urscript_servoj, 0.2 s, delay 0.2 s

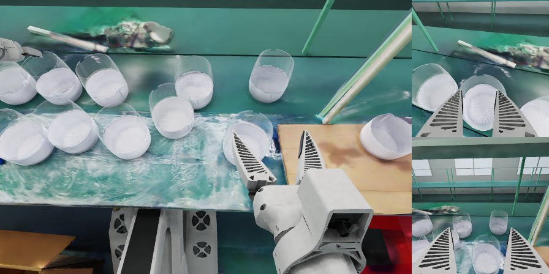R joints -122 -8 139 -167 139 -69 -2, 122 -343 413, 94 -2 -35, -2 -100 -2, 119. L joints -29 67 100 -95 -125 33 52, 575 403 230, 65 21 -73, 24 -97 -7, 71. Base. Camera -47 -223 747, 46 -1 -89, -3 -100 -1
servoj([-2.1241, -0.1342, 2.4198, -2.9109, 2.4286, -1.2000, -0.0271]) # right
rq_move(3) # right
servoj([-0.5006, 1.1714, 1.7449, -1.6593, -2.1868, 0.5845, 0.9153]) # left
rq_move(103) # left
set_base([0.000, 0.000, 0.0000])

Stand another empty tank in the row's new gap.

servoj([-0.5013, 1.1740, 1.7490, -1.6057, -2.1771, 0.5980, 0.9116]) # left
rq_move(102) # left
